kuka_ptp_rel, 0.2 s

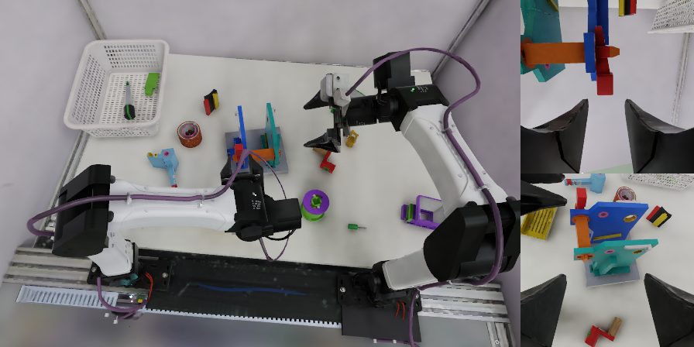R joints 12 87 80 -49 -64 -70, 310 -98 253, 5 93 -37, 97 5 25, 85. L joints -76 98 72 -64 -59 93, 233 50 195, 83 20 -52, -22 97 2, 38. Camera -122 -14 829, 46 2 -89, 7 -100 1

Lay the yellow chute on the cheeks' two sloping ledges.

R: GRIP(85.3)
L: PTP_REL {A1 0.01, A2 0.06, A3 0.01, A4 -0.06, A5 -0.10, A6 0.20}
L: GRIP(39.2)
